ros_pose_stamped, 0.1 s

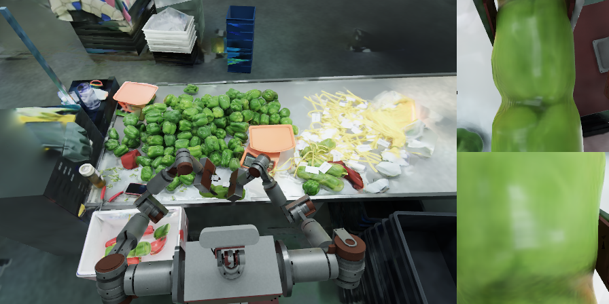R 436 1 164, 11 47 -88, 97 -23 0, 56. L 447 49 223, -10 -43 -90, -97 23 0, 83. Camera -134 -2 1368, 57 -2 -82, -7 -100 -3
right_pose: {position: {x: 0.4358, y: 0.0006, z: 0.1637}, orientation: {x: -0.760, y: -0.602, z: -0.193, w: 0.153}}
right_gripper: {position: 0.0556}
left_pose: {position: {x: 0.4465, y: 0.0494, z: 0.2231}, orientation: {x: 0.605, y: -0.764, z: 0.141, w: 0.177}}
left_gripper: {position: 0.0826}

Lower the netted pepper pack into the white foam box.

right_pose: {position: {x: 0.4340, y: 0.0015, z: 0.1757}, orientation: {x: -0.758, y: -0.603, z: -0.194, w: 0.155}}
right_gripper: {position: 0.0149}
left_pose: {position: {x: 0.4463, y: 0.0494, z: 0.2230}, orientation: {x: 0.604, y: -0.764, z: 0.141, w: 0.177}}
left_gripper: {position: 0.0813}
